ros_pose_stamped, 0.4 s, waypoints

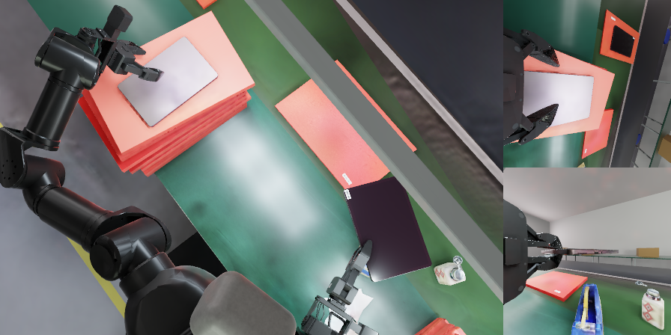R 441 -93 246, 94 34 -4, -4 -1 -100, 10. L 295 671 236, 58 -13 -81, 4 -98 19, 91. Camera 180 71 1395, 12 16 -98, 79 -61 0
right_pose: {position: {x: 0.4414, y: -0.0934, z: 0.2457}, orientation: {x: -0.590, y: 0.413, z: -0.397, w: 0.569}}
right_gripper: {position: 0.0098}
left_pose: {position: {x: 0.2954, y: 0.6707, z: 0.2364}, orientation: {x: 0.949, y: 0.046, z: 0.300, w: 0.085}}
left_gripper: {position: 0.0907}

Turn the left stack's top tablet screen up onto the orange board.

right_pose: {position: {x: 0.4415, y: -0.0934, z: 0.2449}, orientation: {x: -0.590, y: 0.413, z: -0.397, w: 0.569}}
right_gripper: {position: 0.0000}
left_pose: {position: {x: 0.2962, y: 0.6680, z: 0.2315}, orientation: {x: 0.949, y: 0.046, z: 0.300, w: 0.085}}
left_gripper: {position: 0.0893}
